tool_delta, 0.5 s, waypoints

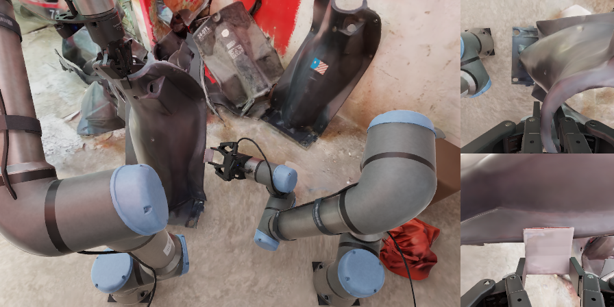R -44 772 519, -75 39 53, 16 -67 72, 49. L -256 449 530, 11 98 -16, 8 15 98, 17. Camera 980, 2 82 57, 100 -3 0

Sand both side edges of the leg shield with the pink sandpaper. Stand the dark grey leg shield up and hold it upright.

R502529504500500498489 L500500500500500500484
